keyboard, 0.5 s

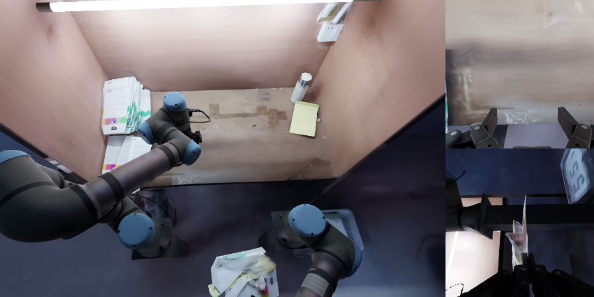R 136 1221 -113, 45 0 89, 0 100 0, 2. L -166 918 502, 1 100 0, 100 -1 6, 88. Camera 1068, 0 88 47, 100 0 0

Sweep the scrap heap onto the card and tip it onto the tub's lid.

R> d131 f39 w4 x2
